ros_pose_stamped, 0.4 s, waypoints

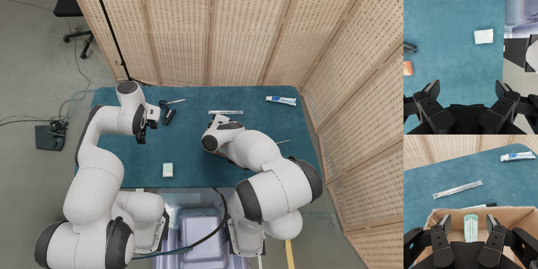R 450 -128 202, 66 -25 -70, -35 -94 1, 55. L 330 245 315, 1 2 -100, -100 3 -1, 85. Camera -168 -12 1241, 48 0 -88, 3 -100 2
right_pose: {position: {x: 0.4499, y: -0.1276, z: 0.2018}, orientation: {x: 0.909, y: -0.160, z: 0.378, w: 0.073}}
right_gripper: {position: 0.0547}
left_pose: {position: {x: 0.3295, y: 0.2447, z: 0.3153}, orientation: {x: -0.697, y: 0.717, z: 0.003, w: 0.008}}
left_gripper: {position: 0.0849}

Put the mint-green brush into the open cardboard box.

right_pose: {position: {x: 0.4371, y: -0.1289, z: 0.2272}, orientation: {x: 0.912, y: -0.151, z: 0.377, w: 0.064}}
right_gripper: {position: 0.0546}
